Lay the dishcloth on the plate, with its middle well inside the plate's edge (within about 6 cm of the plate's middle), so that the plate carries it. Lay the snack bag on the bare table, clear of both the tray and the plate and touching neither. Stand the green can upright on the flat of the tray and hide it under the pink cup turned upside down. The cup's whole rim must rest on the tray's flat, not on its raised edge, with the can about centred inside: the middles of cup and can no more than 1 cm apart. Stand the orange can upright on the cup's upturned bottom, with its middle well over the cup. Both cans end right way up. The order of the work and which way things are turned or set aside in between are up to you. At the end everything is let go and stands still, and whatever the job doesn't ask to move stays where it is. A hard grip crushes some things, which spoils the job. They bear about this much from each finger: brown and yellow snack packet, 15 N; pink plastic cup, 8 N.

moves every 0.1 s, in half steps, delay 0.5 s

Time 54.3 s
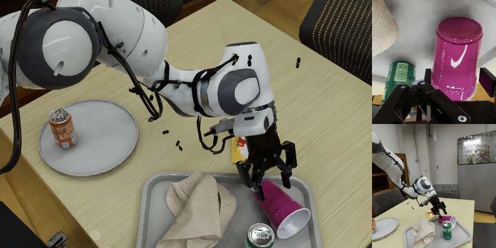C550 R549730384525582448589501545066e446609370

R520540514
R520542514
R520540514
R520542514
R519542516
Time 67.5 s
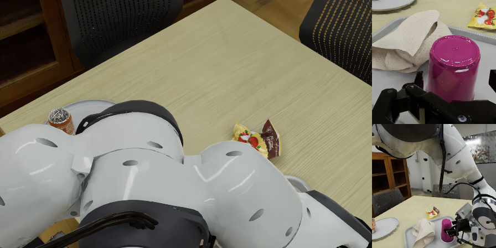C550 R538727355461546580590500544086e486607312

R496496500
R496496500
R496496500
R496496500
R496496500
R497496498
R497498498
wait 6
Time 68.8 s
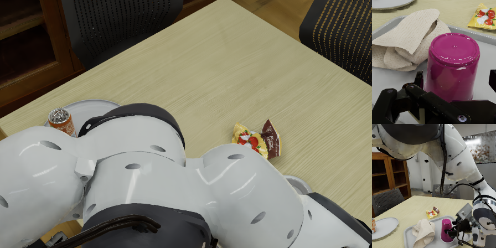C550 R538728355460545580589500545086e486607311

R498474499
R498450499
R495406501496498500500
R491368504492498498500
R466382519486496496500
R439412537482496494500
R417446551481494493500
R429480542482498494500
R428500541481498493500
R429508539480498491500
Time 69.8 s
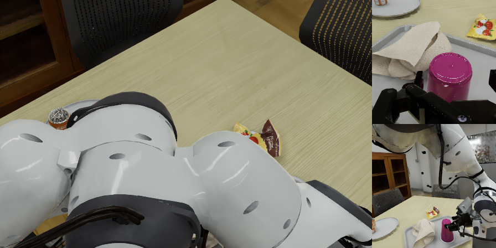C550 R539714356459546579588498547086e482600312

R424510544477496489500
R438504536481496489500
R435500541479496488500
R432500541479496488500
R426502547479494485500
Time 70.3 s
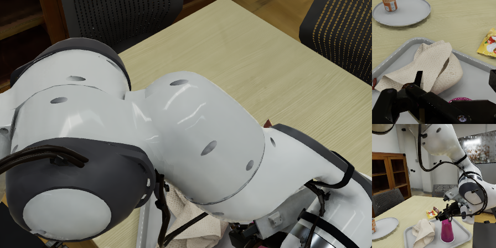C550 R526707365456553573585500552086e471586316

R438500538480496486500
R437498540480496486500
R435498541479496485500
R428500544477494484500
R441498538480496486500
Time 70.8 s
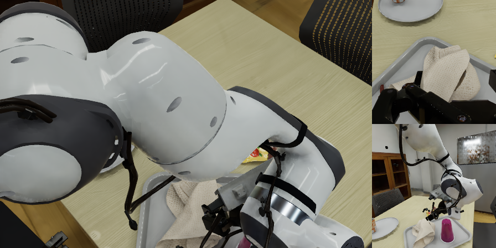C550 R513709373455562564582500557086e462579321

R439498541480496483500
R437498540481494482500
R431500543479494481500
R444496537482496483500
R443496539482496483500
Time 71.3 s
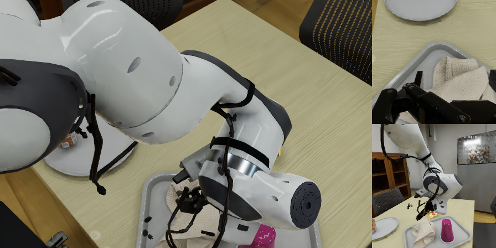C550 R500710382456572554578501563086e453573324

R440496539482494480500
R433498544480494479500
R446496538485496482500
R442496540485496482500
R442496540486494480500
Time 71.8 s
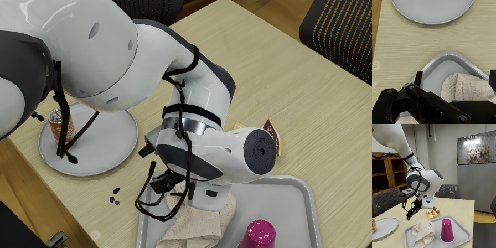C550 R488711391459580543573501568086e444569326

R436498546483494478500
R447496539486496480500
R444496544488496481500
R442496545488494481500
R437496549487494479500
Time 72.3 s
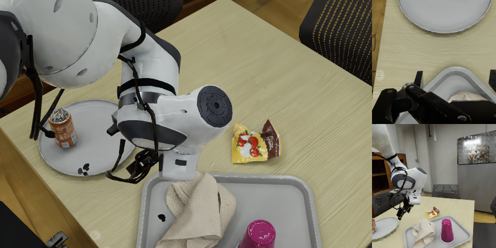C550 R475712398464588532568501573086e437567328

R447496543489496482500
R443496546490496481500
R442496547490496481500
R437498553491496479500
R447498548494498483500
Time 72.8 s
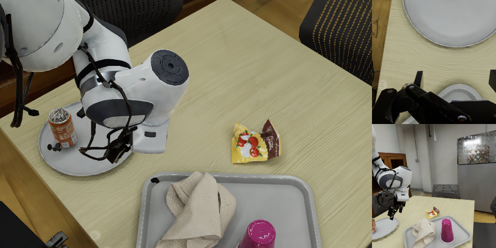C550 R463712407471594520562502578086e431567331

R444500553494496483500
R442502556493496484500
R437504565494496483500
R449506560496498486500
R447510564496498486500
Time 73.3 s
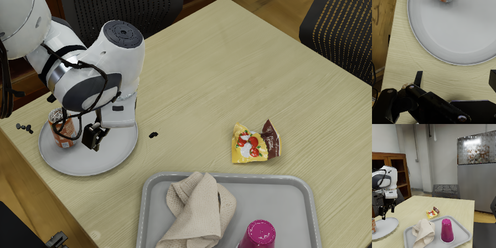C550 R451712414481597512557502582086e426567333

R446512568495498485500
R441512574495496485500
R448512565495498488500
R451514560494498490500
R460514553493500492500
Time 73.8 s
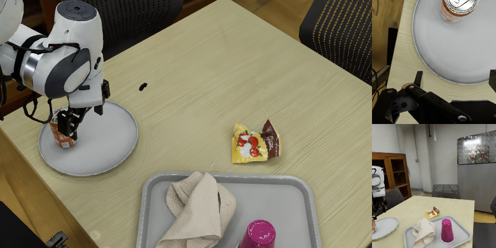C550 R438712421489599505553501585086e422567337

R465512549495500493500
R468512544495500493500
R472510539496500495500
R481510533496502495500
R486512529
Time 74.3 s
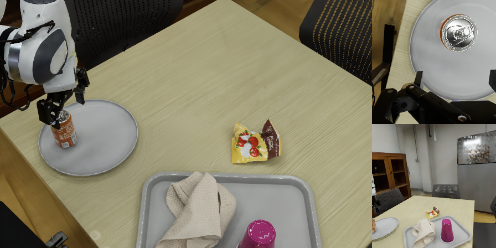C550 R427713430497600502549500587086e419570342

R489514526
R488516525
R486516524
R486516524
R489514523
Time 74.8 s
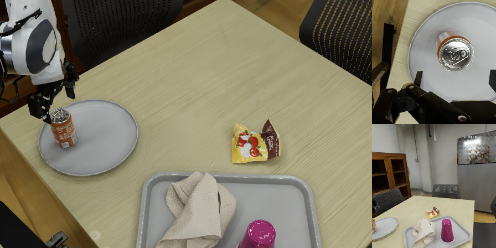C550 R422714435499600500548500588086e417572346

R492510521
R495508520
R497506517
R497504517
R496504514
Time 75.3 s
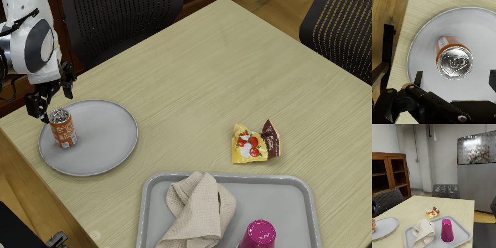C550 R420716436500600500548500588086e416573348

R496504514
R497504512
R498504508
R500504504
hold
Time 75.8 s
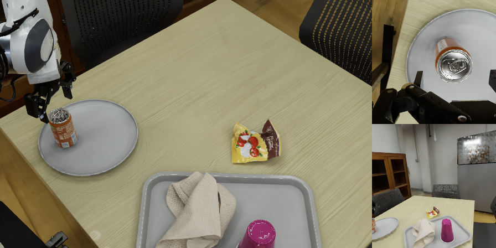C550 R420717437500600500548500588086e416574349

hold
hold
hold
hold
hold
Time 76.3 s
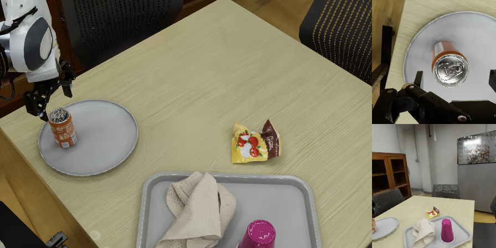C550 R419717439500600500549500587086e415575351

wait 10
R501512494
R503528488
R503528490
R503538495
R503540502
R504544505
R505542507
R505536507
R506532510
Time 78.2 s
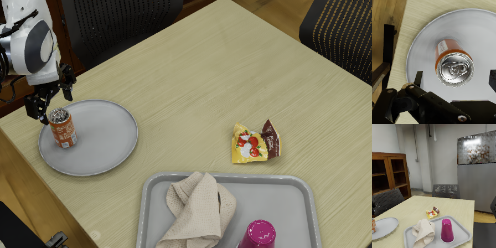C550 R419720437500600498549502587086e415576352

R506530510
R505530512
R505530512
R505526512
R506520513
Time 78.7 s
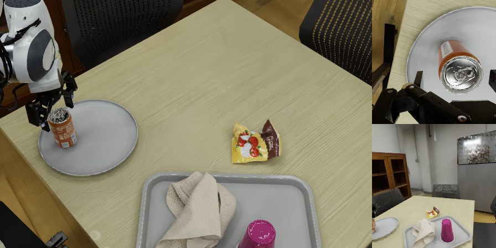C550 R419725436500600497549502587086e415578354

R506516513
R505512515
R505512515
R505512515
R505512512
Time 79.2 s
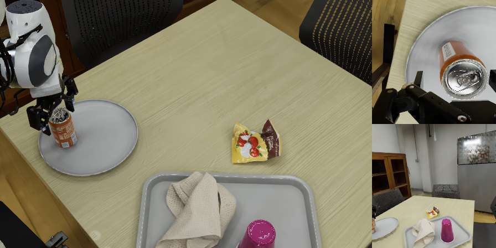C550 R419727436500600497549502587086e416579356

R505510507
R503506506
R502500504
hold
hold
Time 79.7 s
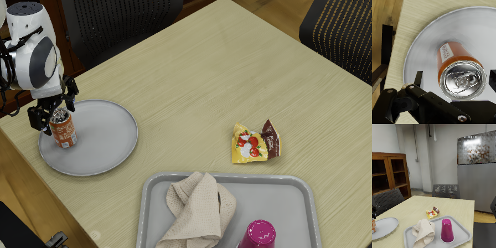C550 R419728437500600499549501587086e416579356

hold
hold
hold
hold
hold
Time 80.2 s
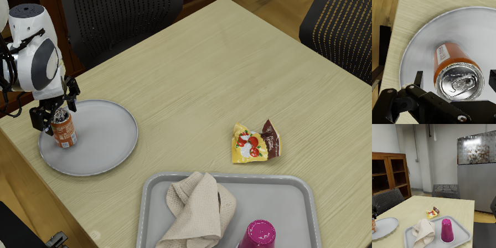C550 R420729438501600500549500587086e416580357

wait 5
R498498496
R498498496
R498498496
R498498496500500500460
R498498496500500500460
R498496496500500500460
R498496496500500500460
R498496496500500500460
R498494499500500500460
R499470497500500500460
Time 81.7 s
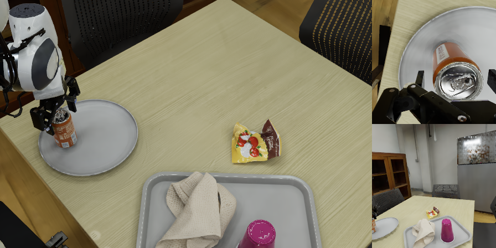C550 R420729438501600500549500587074e416580357

R501448498500500500460
R525416480500494500490
R552394463500488500490
R574406448500484500490
R584426440500484500490
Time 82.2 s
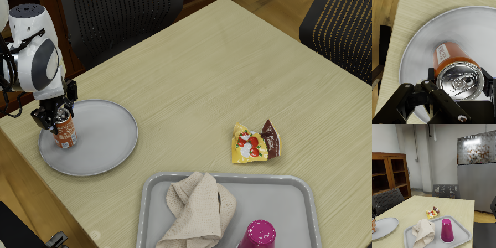C550 R420729437501600500549500587058e416579355

R584446435500482500490
R560468452500486500490
R557474454500486500490
R560476456502484501490
R570474451502480501490
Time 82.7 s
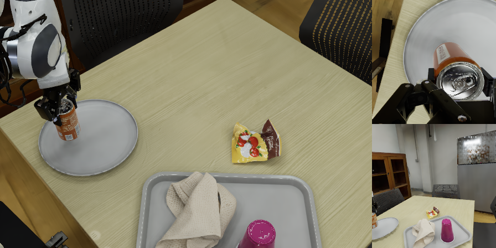C550 R428715432501600500543500590058e418572347

R562476462502484501490
R564474461502484501490
R564474461502482501490
R572472456502480501490
R558476464502484501490
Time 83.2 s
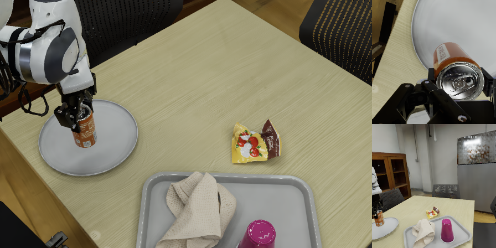C550 R441711422501600499532501595058e421568338

R562474462502484501490
R564472461502482501490
R572470456502478501490
R560474465502482501490
R563472463502482501490
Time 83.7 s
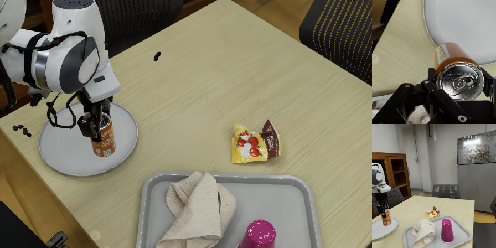C550 R453708413501600499521501598058e423565332

R567472460502480501490
R574470455502478501490
R562474464502482501490
R565474464502482501490
R566472462502478501490
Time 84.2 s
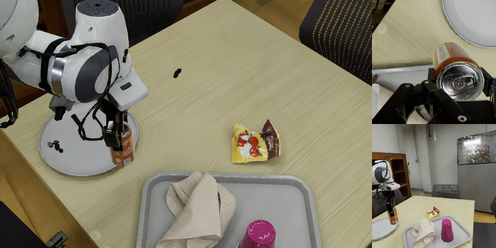C550 R465706405501600499509501600058e424564326

R575470458502476501490
R563474467502482501490
R567472465502482501490
R571472465502480501490
R580470461503476499490
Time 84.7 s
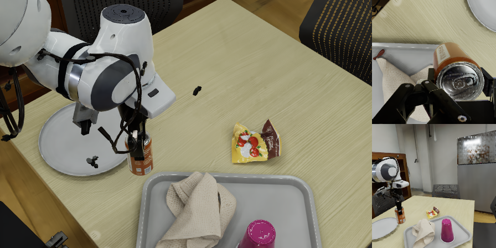C550 R476703397500600499495501600058e426563322

R570472471503482499490
R574470469503482499490
R576470468502480501490
R587468462500478500490
R574472472500484500490
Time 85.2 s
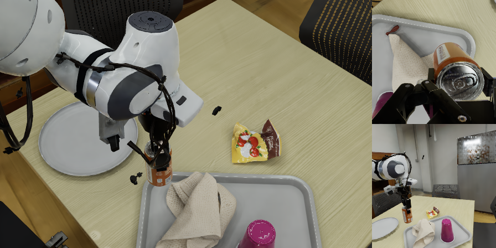C550 R488700388500600499482501598058e427562318

R577472471503484499490
R581472468503482499490
R588472463500480500490
R576474473500484500490
R581476473500484500490
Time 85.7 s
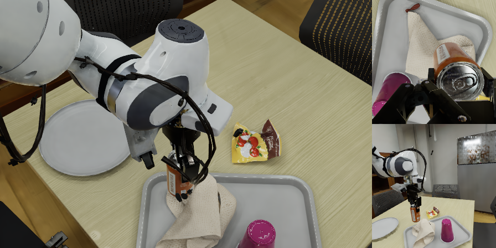C550 R500697379500600499469500595058e428562316

R586478471500484500490
R595480465500482500490
R585484473502486501490
R588490472502488501490
R592494470502486501490
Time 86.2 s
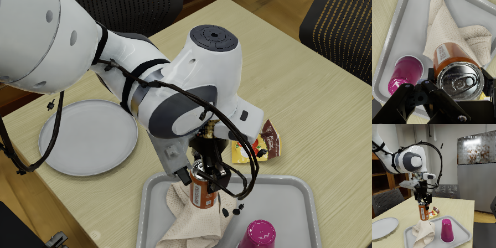C550 R511693370500600500459500591058e430562314

R595496467500486500490
R586496476500490500490
R578508481500492500490
R569516489500494500490
R562522492
